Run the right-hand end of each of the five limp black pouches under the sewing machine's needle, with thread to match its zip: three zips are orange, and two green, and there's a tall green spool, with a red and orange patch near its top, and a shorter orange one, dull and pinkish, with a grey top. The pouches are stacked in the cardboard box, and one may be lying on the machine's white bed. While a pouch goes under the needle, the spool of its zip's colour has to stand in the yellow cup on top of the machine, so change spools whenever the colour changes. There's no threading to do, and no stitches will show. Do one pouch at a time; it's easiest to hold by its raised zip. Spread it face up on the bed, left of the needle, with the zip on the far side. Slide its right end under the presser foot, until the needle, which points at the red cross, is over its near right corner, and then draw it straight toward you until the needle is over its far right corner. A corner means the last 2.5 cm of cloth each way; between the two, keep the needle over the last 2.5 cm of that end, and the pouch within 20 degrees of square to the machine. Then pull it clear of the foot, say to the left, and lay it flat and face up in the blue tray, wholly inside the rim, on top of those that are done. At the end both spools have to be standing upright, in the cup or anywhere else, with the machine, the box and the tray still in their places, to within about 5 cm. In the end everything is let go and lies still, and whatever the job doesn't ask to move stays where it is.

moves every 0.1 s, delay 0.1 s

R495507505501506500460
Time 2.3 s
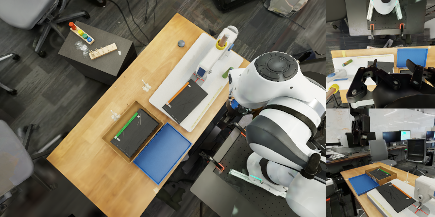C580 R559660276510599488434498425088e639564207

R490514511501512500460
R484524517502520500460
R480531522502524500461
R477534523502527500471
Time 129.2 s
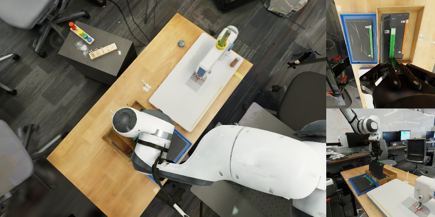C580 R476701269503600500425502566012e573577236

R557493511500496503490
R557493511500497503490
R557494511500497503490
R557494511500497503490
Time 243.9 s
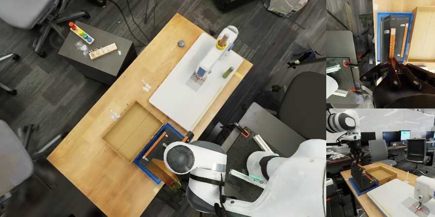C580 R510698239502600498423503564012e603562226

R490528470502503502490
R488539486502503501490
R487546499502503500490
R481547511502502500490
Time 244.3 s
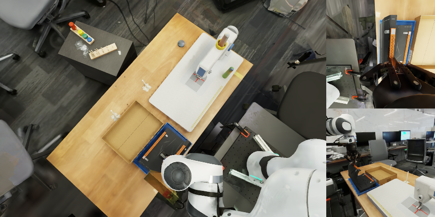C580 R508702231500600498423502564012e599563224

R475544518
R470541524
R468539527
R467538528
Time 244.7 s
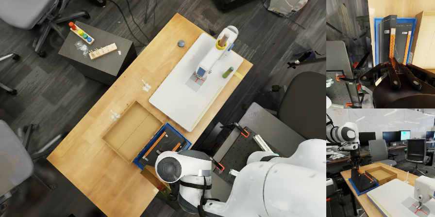C580 R503714233501600499424501565012e587568226

R468538527
R476530520
R479528517
R481525515
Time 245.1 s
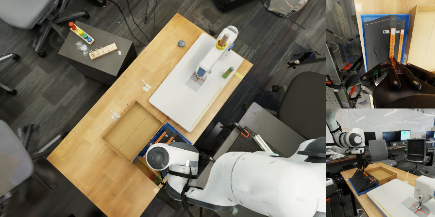C580 R494723241501600499425501566012e574575229

R482523514
R485519512
R488518510
R490516508
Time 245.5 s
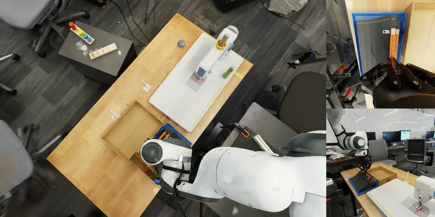C580 R490728245501600500425501566012e569579231

R491515507
R492514506
R494514505
R495515505
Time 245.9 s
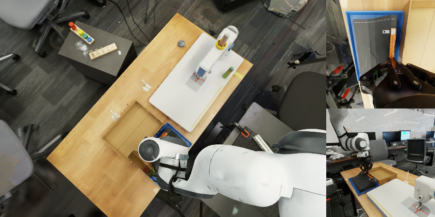C580 R487731247501600500425501566012e566582231

R495515505
R496514504
R498511503
R499509501
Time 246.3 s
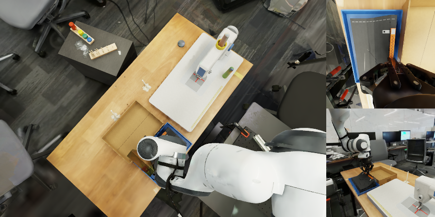C580 R486733248501600500425501566012e564584232

R500507501
R500506501
R500505501
R501505500
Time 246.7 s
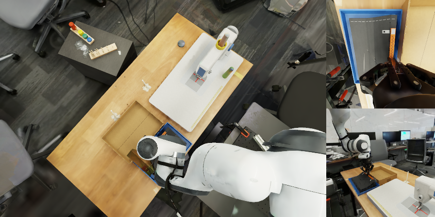C580 R486734248501600500425501566012e564584232

R501504499
R501502498
R501500497
R501499498
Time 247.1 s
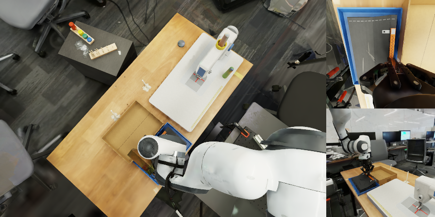C580 R486735249501600500424500566012e563585233

R501499498
hold
hold
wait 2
R501498500500501500514
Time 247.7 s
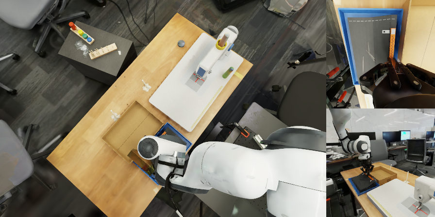C580 R486735248500600500424501565012e563585233

R501497500500501500510
R501486500500501500510
R502476500
R508458494500501500528
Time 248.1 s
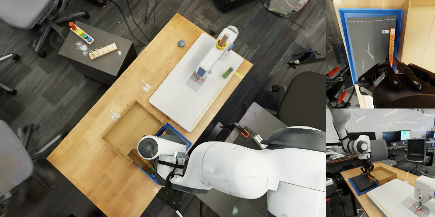C580 R485734248500600500424500565022e564584233

R518445488500501499528
R533436477500501498524
R544433467500501497515
R550436462500501497506
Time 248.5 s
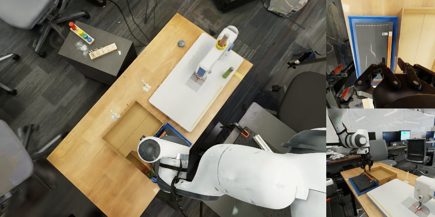C580 R487722246498600500424499565047e572577231

R552439461500501497500
R547449468
R541458474
R530473484
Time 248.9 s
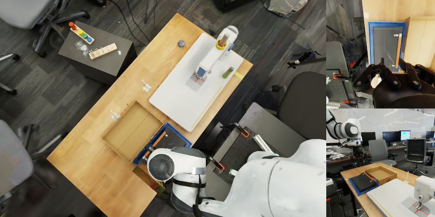C580 R497706236499600500424499565050e588567226

R521484491
R514492495
R509496496
R507497497
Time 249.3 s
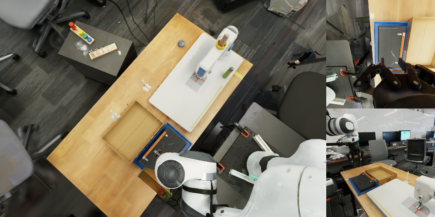C580 R502701234499600500424499565050e596564225

R505496497
R504496497
R502496498
R501497499
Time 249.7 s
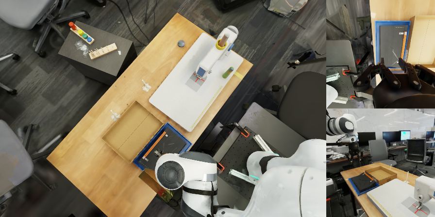C580 R503701233500600500424500565050e596564225

R500498501
hold
hold
hold
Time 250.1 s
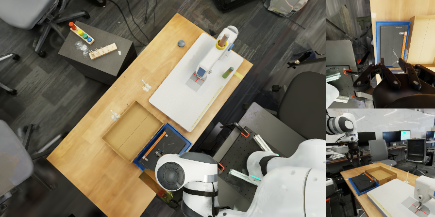C580 R503700233501600500425501566050e597564225

hold
hold
hold
hold
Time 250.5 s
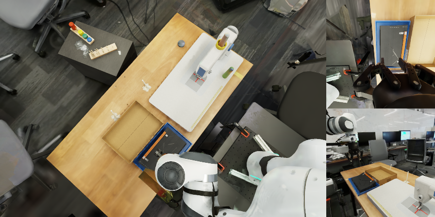C580 R503700233501600500425501566050e597564225

hold
hold
hold
hold
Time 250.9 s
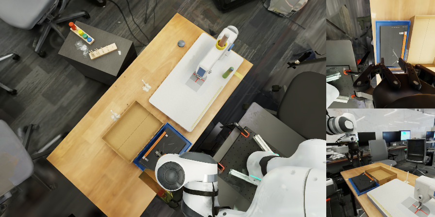C580 R503700233501600500425500566050e597564225

hold
hold
hold
hold
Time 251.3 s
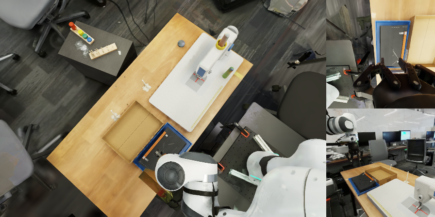C580 R503700233501600500425500566050e597564225

done
